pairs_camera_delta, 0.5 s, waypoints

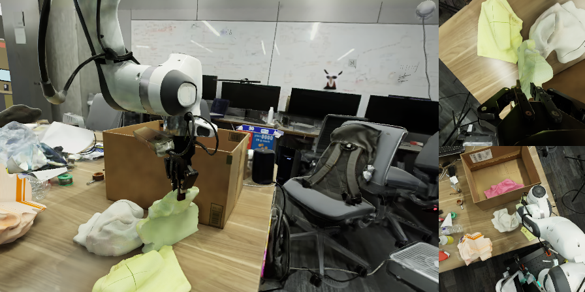R -110 129 585, -9 96 25, -64 -25 72, 20. Camera 436, 9 -96 -25

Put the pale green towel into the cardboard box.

position x=+17 y=-204 z=-66 rotation rx=-0.6 ry=+0.1 rz=-0.3 grip=-20
